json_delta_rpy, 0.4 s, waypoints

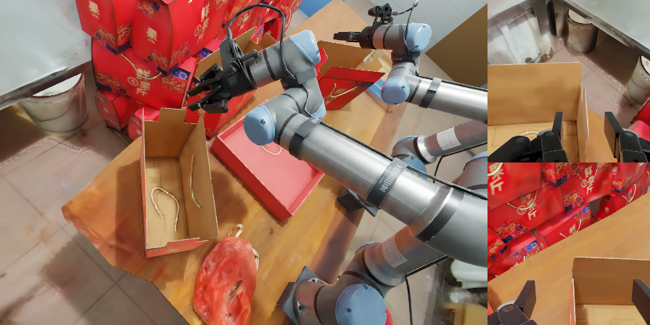R 539 -503 419, 60 -43 -67, -55 -83 4, 87. L 680 197 383, 46 52 -72, 75 -66 -1, 40. Camera 460 568 911, 2 -54 -84, -72 -59 36

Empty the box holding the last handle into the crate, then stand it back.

{"right": {"position": {"x": 0.0, "y": 0.0, "z": 0.2}, "rotation": {"roll": 0.0, "pitch": -0.1, "yaw": 0.0}, "grip": 1.00}, "left": {"position": {"x": 8.3, "y": -4.3, "z": -5.8}, "rotation": {"roll": 0.2, "pitch": -1.2, "yaw": 1.6}, "grip": 0.44}}
